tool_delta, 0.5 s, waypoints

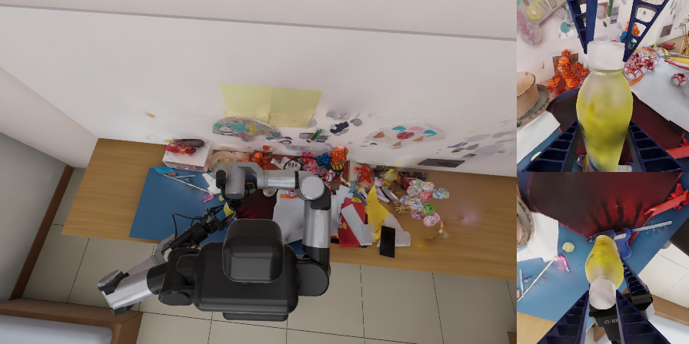R -142 1013 213, -14 99 -6, 39 0 -92, 31. L -155 1095 199, 73 23 65, 68 -8 -73, 54. Camera 1244, -1 94 34, 100 1 0

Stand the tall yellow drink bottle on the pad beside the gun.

R500500499500500501515 L498499499500499500461
